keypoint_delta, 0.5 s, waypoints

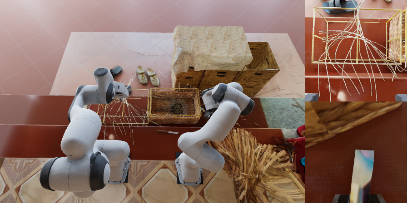R 468 1370 627, -27 95 14, 48 0 88, 18. L -252 938 513, 2 100 1, 100 -2 0, 78. Camera 1385, -1 88 47, 100 1 0

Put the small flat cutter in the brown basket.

R501383500505501511494501491
